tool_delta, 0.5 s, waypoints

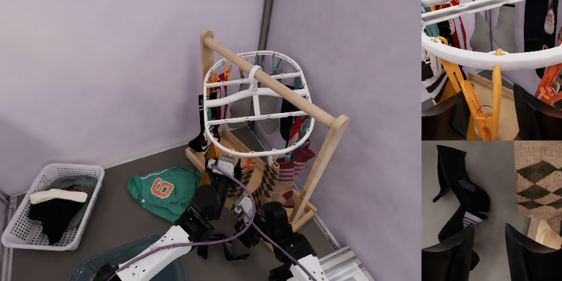R 88 883 386, -67 56 49, 60 1 80, 36. L 54 663 517, 32 -21 92, 95 1 -33, 50. Camera 1013, -1 74 67, 100 1 0

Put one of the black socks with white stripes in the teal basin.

R500500500500499500499 L555535438474512493499
